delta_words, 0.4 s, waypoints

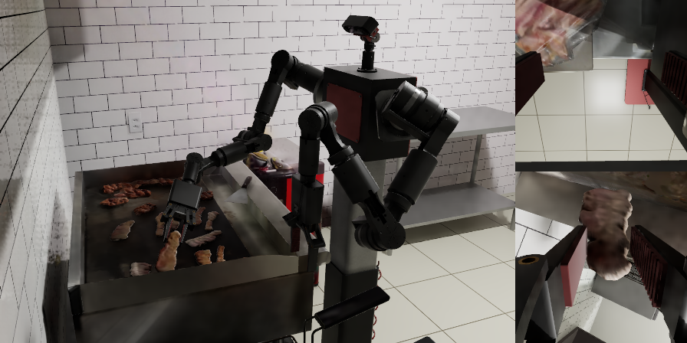R -244 661 1240, -7 37 -93, 93 36 7, 35. L 113 621 1048, -2 100 0, -35 -1 94, 86. Camera 756, 0 34 94, 100 0 0

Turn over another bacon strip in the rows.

R right 1 down 20 near 1 tipnear 3 cw 7 tipright 21 close 3 L right 1 down 2 away 2 tipaway 0
